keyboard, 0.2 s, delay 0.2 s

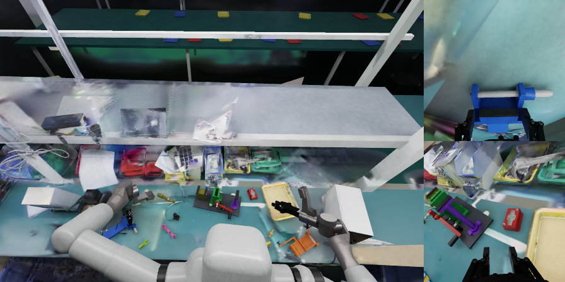R 350 1035 413, -65 50 57, 76 43 49, 28. L -467 1143 366, -26 95 -19, 61 1 -80, 69. Camera 1192, 1 77 63, 100 -1 0

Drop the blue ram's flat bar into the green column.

L> f1 s1 x54
